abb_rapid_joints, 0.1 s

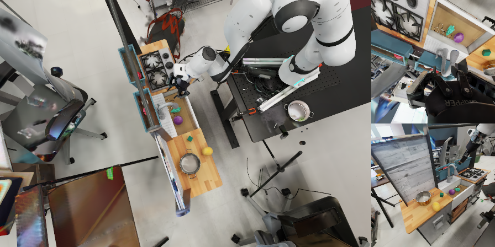R joints -19 44 3 -114 -43 194 0, 691 -81 233, 55 5 -83, -40 89 -22, 52. Camera 733 306 1244, -6 -19 -98, -96 29 0
MoveAbsJ [-18.8,43.7,3.2,-114.3,-43.3,193.7,-0.4], vmax, fine, tool0;
g_MoveTo 52.4;

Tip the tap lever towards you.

MoveAbsJ [-22.3,48.3,3.0,-110.6,-51.1,199.5,-8.6], vmax, fine, tool0;
g_MoveTo 51.9;
